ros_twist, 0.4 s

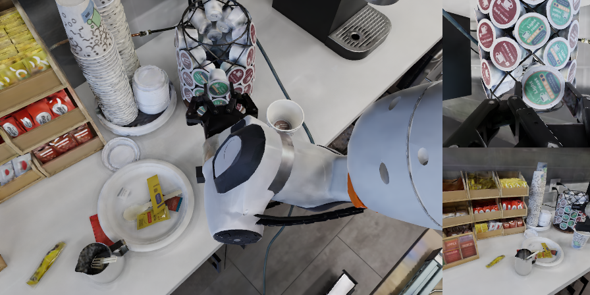R 628 -38 222, 78 -56 -27, 58 81 1, 50. Camera 294 238 805, 35 -29 -89, -65 -76 0

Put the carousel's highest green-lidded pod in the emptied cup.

twist: {linear: {x: -0.080, y: 0.036, z: 0.002}, angular: {x: 0.68, y: 0.93, z: -0.01}}
gripper: {position: 0.039}
